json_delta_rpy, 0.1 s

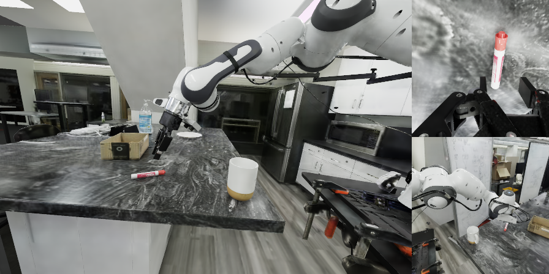R 797 -14 86, 28 24 -93, -64 76 0, 43. Camera 503 425 273, 23 -95 -21, -97 -25 8

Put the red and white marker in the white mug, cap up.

{"arm": {"position": {"x": -0.7, "y": -0.5, "z": -13.3}, "grip": 0.50}}
